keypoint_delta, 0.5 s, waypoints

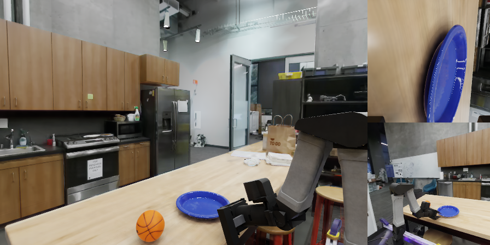R 172 365 664, -54 46 71, -27 -89 36, 29. Camera 406, 0 7 100, 100 -2 0

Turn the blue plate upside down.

R493513502498494503501501499
